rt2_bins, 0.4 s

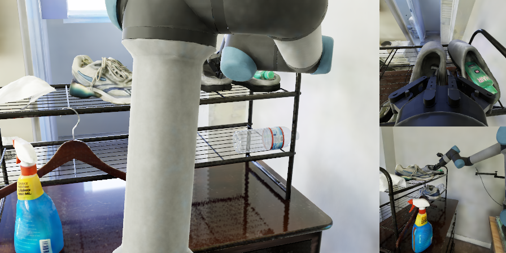R 713 -182 364, 75 -3 -66, -2 -100 2, 20. Camera -365 162 588, 92 -21 -32, -22 -98 0

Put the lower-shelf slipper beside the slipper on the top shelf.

0 128 128 128 127 128 128 128
